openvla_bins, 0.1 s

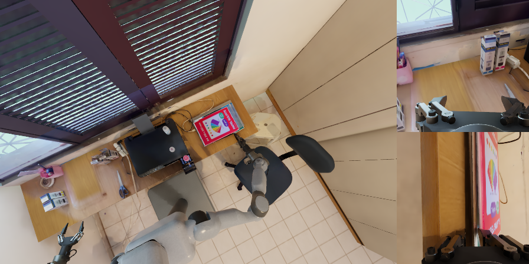R 291 22 1463, -50 -71 50, -16 -49 -86, 22. L -733 542 1100, -10 -69 72, 99 -11 3, 89. Camera 1463, 0 -18 -98

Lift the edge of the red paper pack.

126 125 129 127 129 127 61 128 128 128 128 128 128 255
